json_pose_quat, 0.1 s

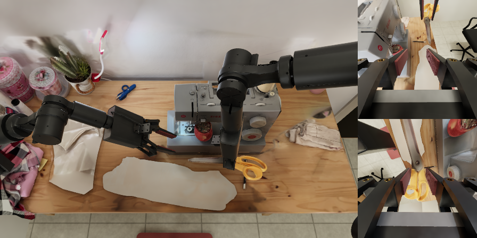R 297 -193 257, -6 -17 -98, 96 -28 -1, 36. L 346 -1 272, 0 -74 -67, -100 4 -4, 45. Camera 24 -28 1050, 47 0 -88, 1 -100 0
{"right": {"position": [0.297, -0.193, 0.257], "rotation": [0.053, 0.795, 0.599, -0.075], "gripper": 0.036}, "left": {"position": [0.346, -0.001, 0.272], "rotation": [0.279, 0.627, -0.664, 0.296], "gripper": 0.045}}

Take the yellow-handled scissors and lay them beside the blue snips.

{"right": {"position": [0.295, -0.192, 0.257], "rotation": [0.053, 0.796, 0.599, -0.077], "gripper": 0.000}, "left": {"position": [0.345, -0.004, 0.274], "rotation": [0.280, 0.627, -0.664, 0.296]}}
